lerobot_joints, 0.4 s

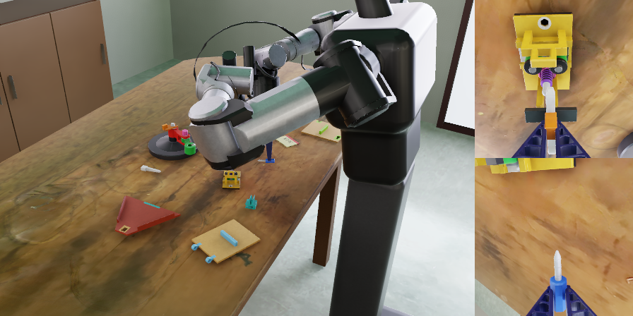R joints -66 -46 65 -104 -94 68 -49, 258 4 53, -22 45 -86, 33 -80 -51, 11. L joints -56 58 -51 -120 71 75 -96, 342 84 79, 11 -25 -96, 90 43 -1, 9. Camera -241 1130 788, 40 -76 -51, -88 -47 0
{"right_j1.pos": -66.4, "right_j2.pos": -46.1, "right_j3.pos": 64.8, "right_j4.pos": -104.0, "right_j5.pos": -94.4, "right_j6.pos": 67.9, "right_j7.pos": -48.7, "right_grip.pos": 11, "left_j1.pos": -56.2, "left_j2.pos": 58.0, "left_j3.pos": -51.0, "left_j4.pos": -120.2, "left_j5.pos": 70.6, "left_j6.pos": 75.4, "left_j7.pos": -96.3, "left_grip.pos": 8}

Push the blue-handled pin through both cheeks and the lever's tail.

{"right_j1.pos": -61.8, "right_j2.pos": -41.3, "right_j3.pos": 58.8, "right_j4.pos": -90.4, "right_j5.pos": -102.4, "right_j6.pos": 68.9, "right_j7.pos": -66.2, "right_grip.pos": 0, "left_j1.pos": -55.0, "left_j2.pos": 58.3, "left_j3.pos": -52.1, "left_j4.pos": -121.5, "left_j5.pos": 68.5, "left_j6.pos": 75.4, "left_j7.pos": -98.1, "left_grip.pos": 0}
